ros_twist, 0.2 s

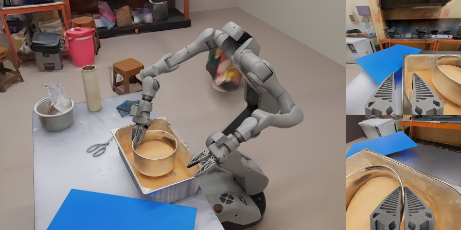R 633 146 136, 44 49 -75, 63 -77 -13, 9. L 447 483 196, 90 9 -43, 9 -100 0, 59. Camera 918 1476 1248, -29 -77 -56, -94 35 0

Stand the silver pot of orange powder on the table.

right_twist: {linear: {x: 0.001, y: 0.002, z: 0.003}, angular: {x: 0.00, y: 0.00, z: 0.00}}
right_gripper: {position: 0.000}
left_twist: {linear: {x: 0.000, y: 0.000, z: 0.000}, angular: {x: 0.00, y: 0.00, z: 0.00}}
left_gripper: {position: 0.060}
